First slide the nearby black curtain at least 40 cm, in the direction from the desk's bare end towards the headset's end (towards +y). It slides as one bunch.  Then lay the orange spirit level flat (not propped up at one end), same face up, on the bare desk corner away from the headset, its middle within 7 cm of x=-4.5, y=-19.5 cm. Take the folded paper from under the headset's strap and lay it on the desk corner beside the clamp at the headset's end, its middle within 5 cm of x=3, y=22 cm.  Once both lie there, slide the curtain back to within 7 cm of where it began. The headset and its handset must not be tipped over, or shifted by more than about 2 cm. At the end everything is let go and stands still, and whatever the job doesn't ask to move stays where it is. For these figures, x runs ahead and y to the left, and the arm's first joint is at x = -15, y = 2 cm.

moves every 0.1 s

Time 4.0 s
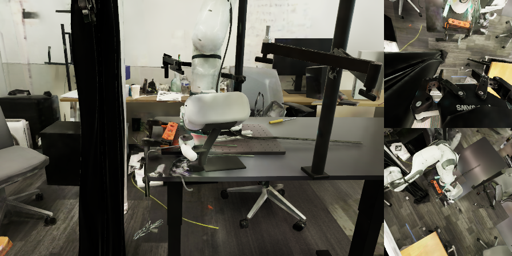C518 R407501549511599492510491401080e519428536

R507501500499501500460
R514501500499502501460
R535503500497505502460
R554503501496509503460
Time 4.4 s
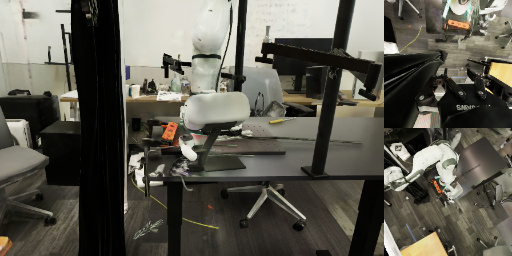C518 R410502549512599492508491401053e523428536

R571503503494513504460
R582503504492515506460
R578505513491517507461
R570507521490519508470
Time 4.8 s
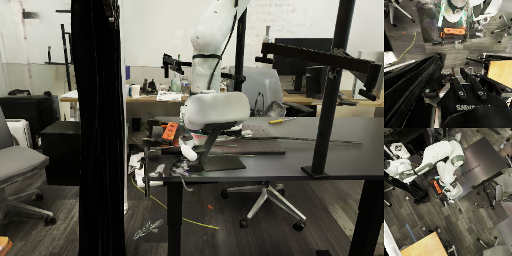C518 R430503554507599485495485401015e541432535

R552509538489521508480
R537511551488523508489
R520512565487525508500
R507513574487525508500
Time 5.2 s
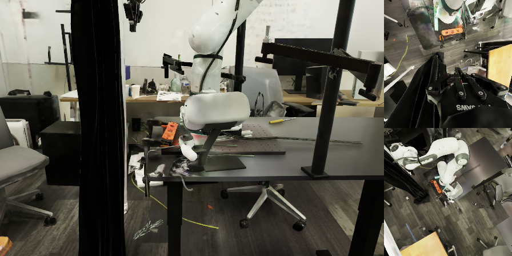C518 R442506570495596473474473408000e552437533

R499513579487524508500
R494512582488524507500
R488510585488524506500
R485510588488523505500
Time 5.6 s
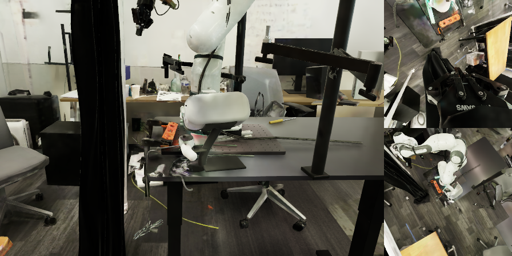C518 R443510593478591464454458422000e546435536

R481510590489523505500
R478512593490522504500
R474512593490521504500
R471513592491520503500
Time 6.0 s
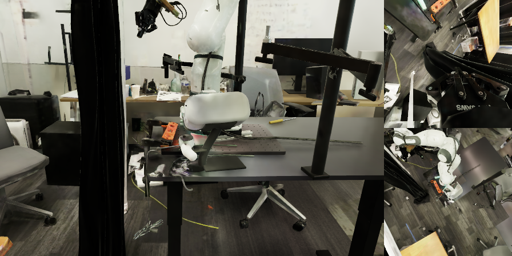C518 R439513617461583459441444442000e528430545

R469514590492519502500
R470514586492517501500
R469514584492516500500
R470515585492516500500
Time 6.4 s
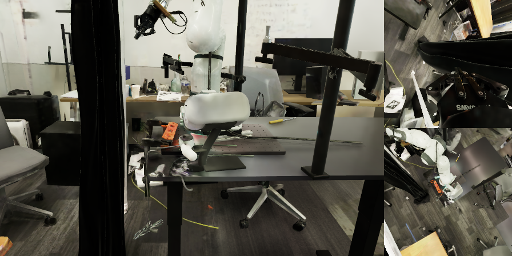C518 R430516640448576461434435462000e502431555

R465515575494513499500
R460514563495510499500
R449510542496506499500
R440505526496503499500
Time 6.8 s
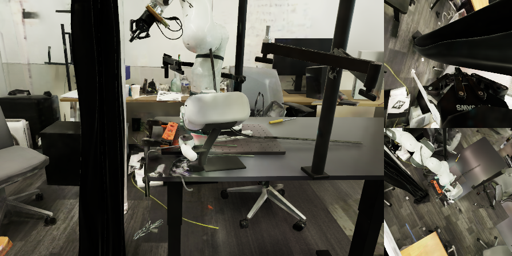C518 R418520656442573464431433473000e483440566

R440500514497502499500
R443497508
R458495506
R470495507
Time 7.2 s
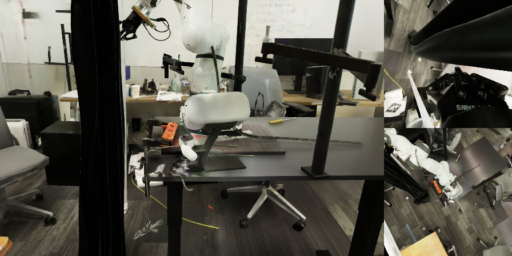C518 R402521656443573463431433474000e476445569

R483495508
R491496508
R495496507
R497496506
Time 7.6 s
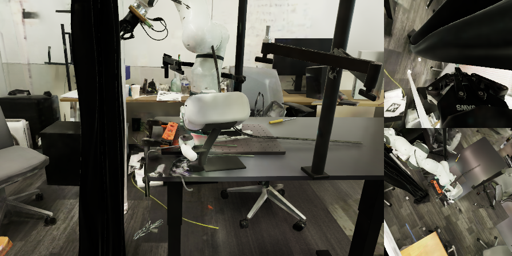C518 R400521657443573463430433474000e474447569

R497496506
R497496505
R497496504
R498498503
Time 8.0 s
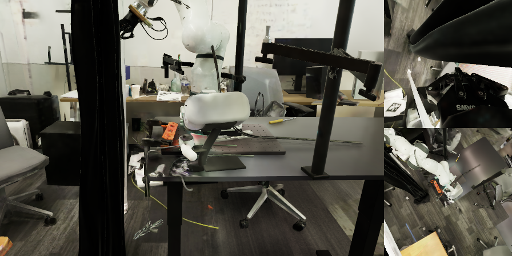C518 R400520658442573464430433475000e474447570

R498499501
hold
hold
hold
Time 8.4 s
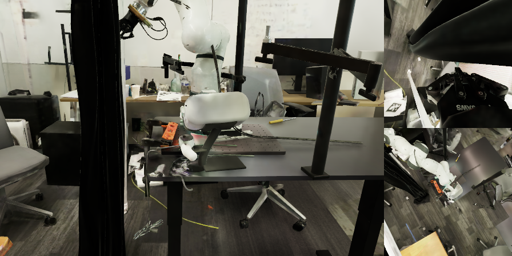C518 R399520659442573463430433476000e474447570

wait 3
R501500492
R501500485
R501500470
R501499456
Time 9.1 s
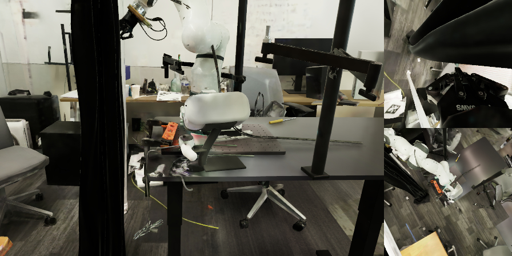C518 R398520656443573462430432476000e475446569

R503499446501500499500
R506499441
R509499433499502497500
R510500424497502496500
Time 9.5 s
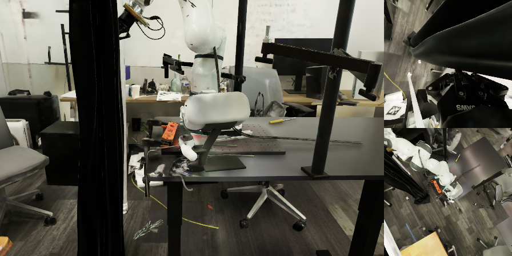C518 R397520643445575463428435476000e480440560

R509502412494502494500
R509503405493502493500
R509504400492503492500
R509505398491503492500
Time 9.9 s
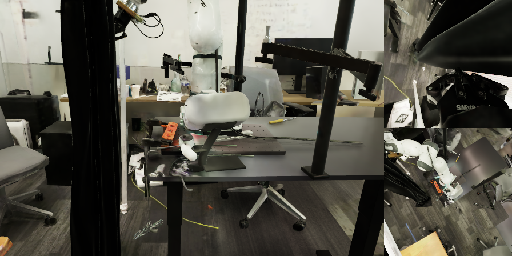C518 R398520622451577460421441482000e493432552

R509506396491502492500
R510506397491502492500
R510507398492502491500
R510507399492502491500
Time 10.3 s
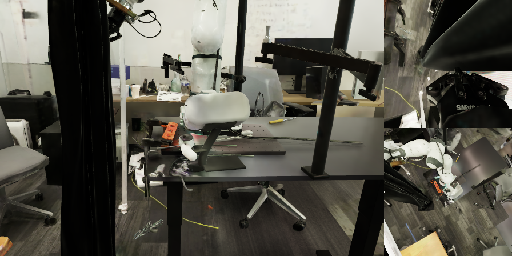C518 R398521596458578454415448491000e507429547

R510507400492502491500
R510508402493502491500
R510509404493502491500
R511509405493502491500
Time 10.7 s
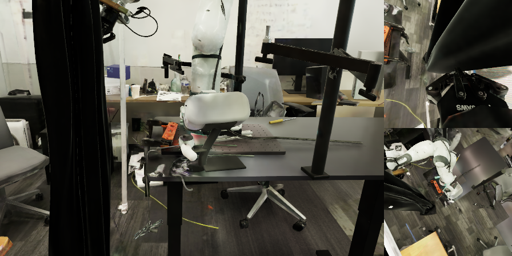C518 R398521570464577447410457498000e517428544

R511510406494502490500
R511510407494502490500
R510510407493502490500
R510510408492502491500
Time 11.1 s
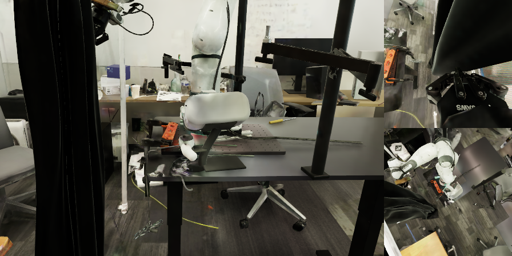C518 R398522545472577442405468502000e521428542

R510510409492503491500
R510511410493503491500
R510510411493503491500
R510510411493503490500
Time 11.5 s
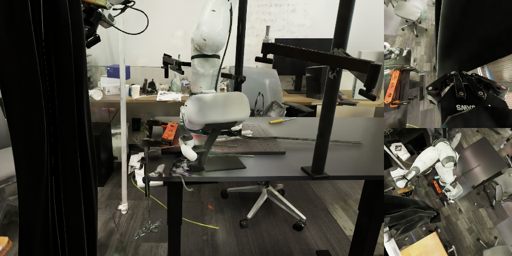C518 R399523519479574436403478507000e521428540

R510510413493503490500
R509511414493503490500
R508513416493503490500
R507514417494503490500
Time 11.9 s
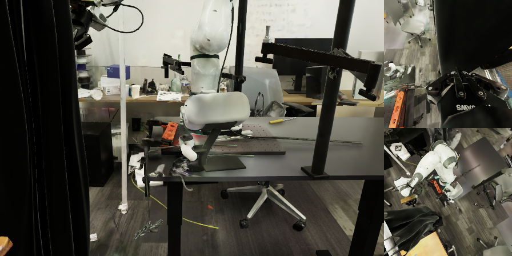C518 R400523497484570431401488511000e519428538

R507514426495503490500
R505513435496502491500
R502511452497502494500
R500510466498501496500
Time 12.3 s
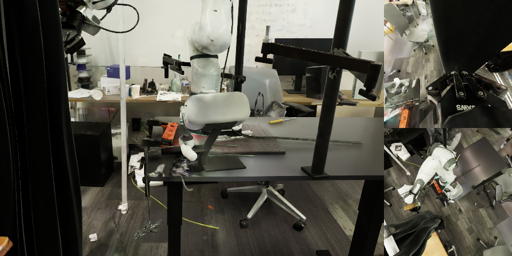C518 R402525476489567426401498513000e515427536

R500509481
R500508490
R500507494
R501506495
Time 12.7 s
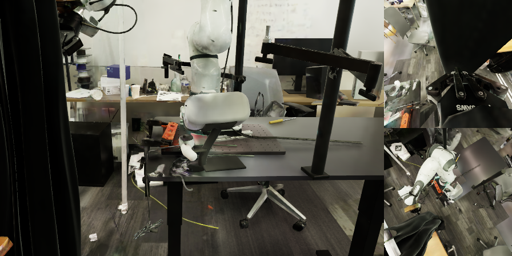C518 R401526473490566426401501514000e512427535

R501506495
R501506496
R502505497
R502504499
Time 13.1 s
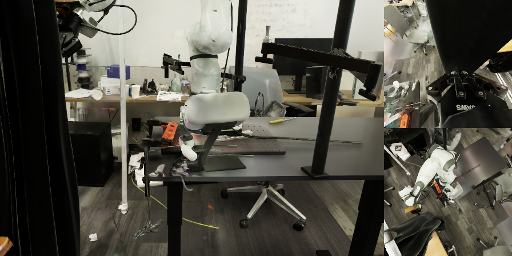C518 R401527471490567426401500514000e512427534

R502502501
R502501502
R502501503
R502500503
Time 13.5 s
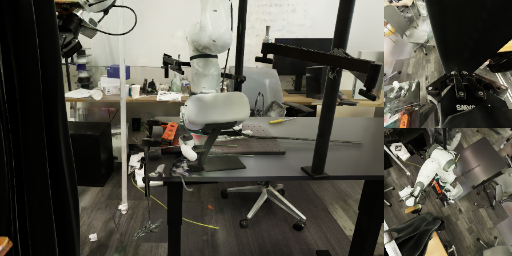C518 R401527471490567426401500514000e511427534

R502500503
R502500502
R502499502
R502499501
R501498501
R501498501
R501498501
R501498501
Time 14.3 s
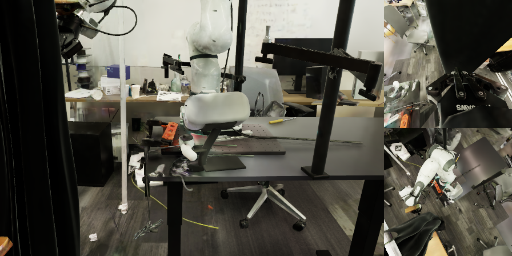C518 R401527471490567426401501515000e512427534

hold
hold
hold
hold
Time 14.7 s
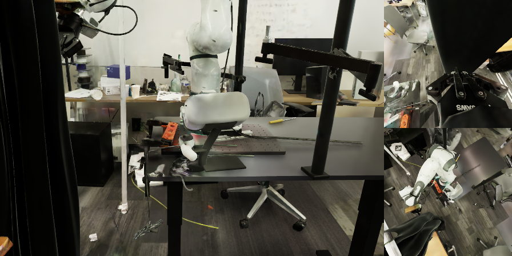C518 R401527471489567426401500514000e512427535

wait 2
R504503505502497500500
R507505509503495501500
R516510522506487501500
R525513533508480502500
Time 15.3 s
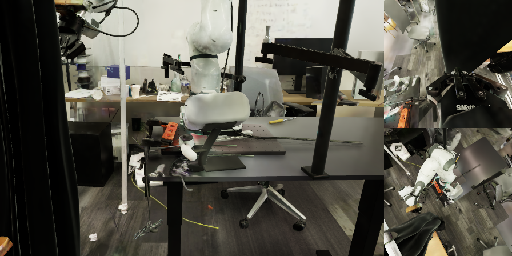C518 R404529475494570429400498507000e512427535

R533516545511474502500
R537517552512471502500
R540518554513469502500
R541519554513468502500
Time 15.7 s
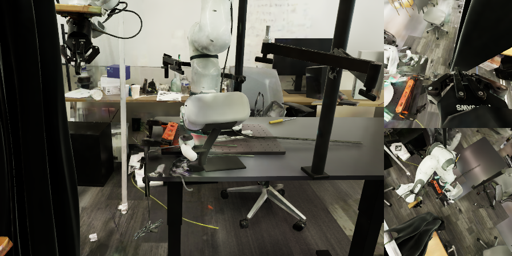C518 R414535490511579440403496477000e513427537

R540519551512467502500
R539519547511467502500
R537519541509466502540
R536519536508465501540
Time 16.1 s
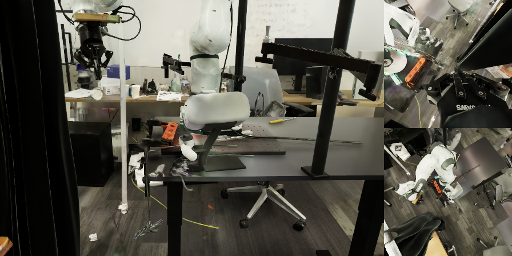C518 R425542504526586456416498445007e514427537

R534519529506465501540
R532519523504465500540
R530519516503464499540
R528519510502463498535
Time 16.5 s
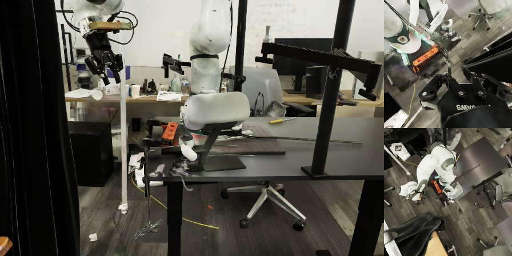C518 R435548511537588471441499419043e514427537

R526519505501463498525
R525520504501463497517
R524521504501463497508
R524521505501463497500
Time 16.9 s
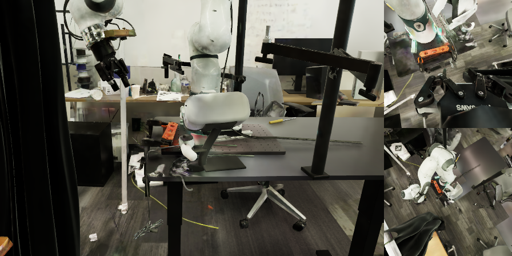C518 R443553512545588487474499403064e512427536

R524521505501463497500
R523521505501463498500
R522521505502463498500
R521522504502463498500
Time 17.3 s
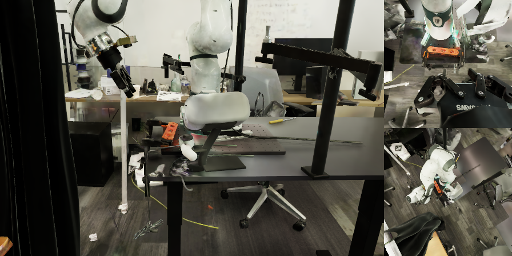C518 R451559513549587505511500401064e511427534

R520522504502463498500
R519522503501463497500
R518521503502463496500
R517520503502463495500
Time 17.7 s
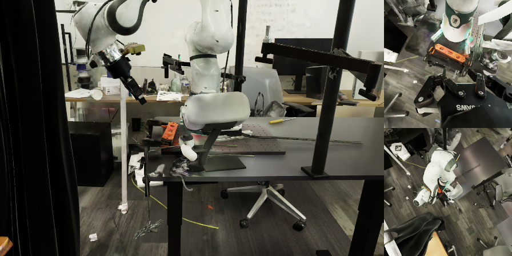C518 R457564514547585522542500409064e511427533

R516519503503463494500
R515519502504464493500
R515518501504464492500
R515518500505464491500
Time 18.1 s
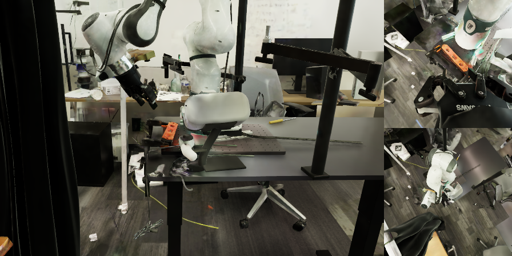C518 R464569516540581543575498434064e510428530

R515518500505464491500
R515518500505464491500
R514518500504465491500
R514518499504465491500
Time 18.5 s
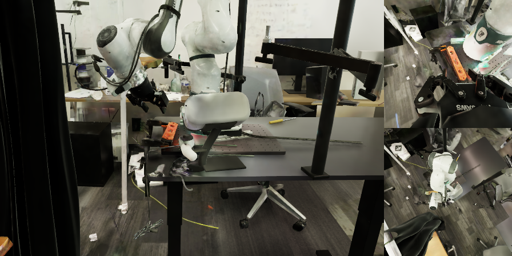C518 R469573516529575559593493464064e508428525

R512516499504469493500
R511514498503473494500
R507511498502480495500
R504508498502486496500
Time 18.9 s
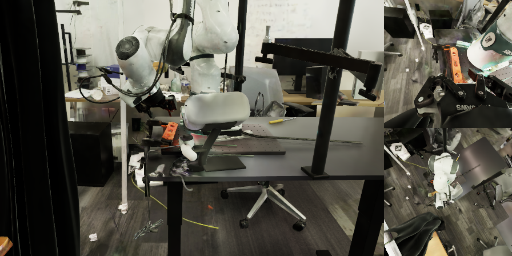C518 R473577517517572567599488488064e507428522

R500506497501491497500
R499504497500495498500
R498504496500497499500
R498503496
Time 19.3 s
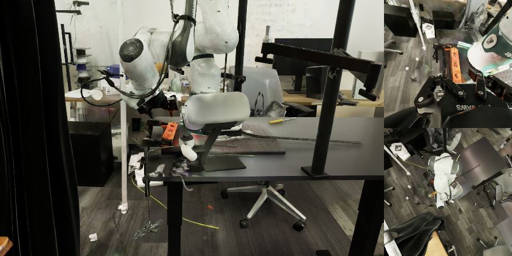C518 R474577517515571568599486492064e507429522

R498503496
R498503496
R498503497
R498502497
R498501498
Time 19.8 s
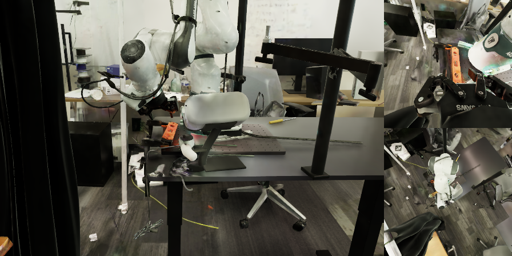C518 R474578516514571569599486494064e506429521

R498500498
R498500499
R498499500
hold
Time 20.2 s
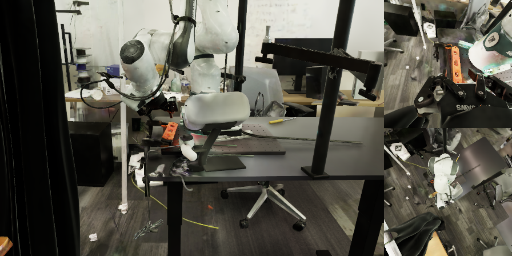C518 R473578516514571569599486495064e506429520

hold
hold
hold
hold
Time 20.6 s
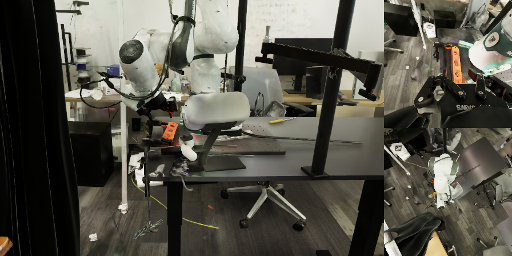C518 R473578516514571569599486494064e505429520

hold
R503506503
R506513505500500499500
R510527510500500498500
R515539514500500497500
R516543520
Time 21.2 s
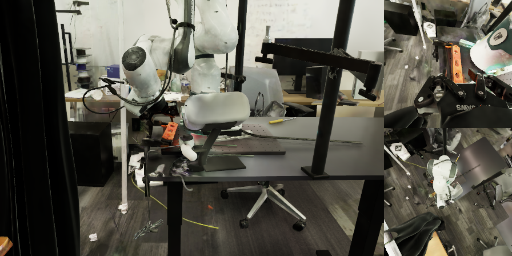C518 R475584518514571569599484496064e500430517

R516543525500502497500
R512535523
R509527520
R506517513
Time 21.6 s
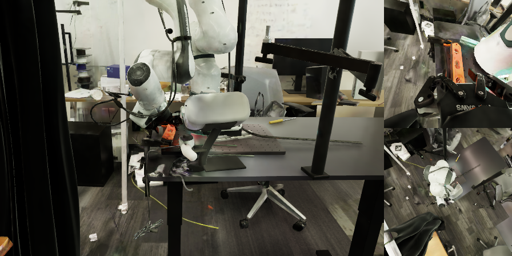C518 R478593524516570570598482495064e490434512

R504510507
R503505503
R501503502
R501502502499501502460
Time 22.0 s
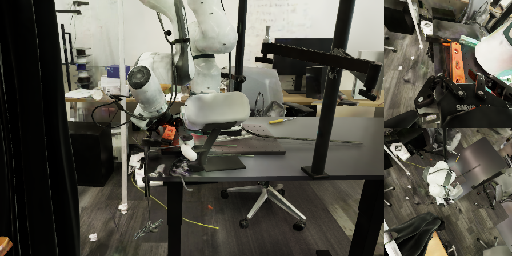C518 R478595525517570569598481495063e488435511

R501502502499501502460
R501502502499501501460
R502501502499500501460
R502499500499500500460
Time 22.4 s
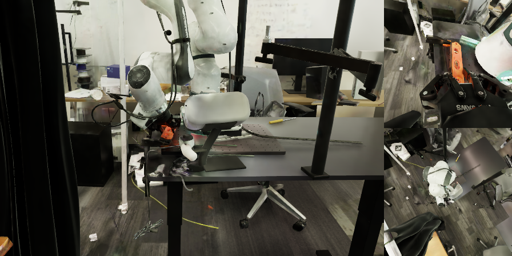C518 R478594526517570570598483494031e488435511

R500500500500500500500
R500500500500500500506
R503502500500500499514
R506505500499500498523
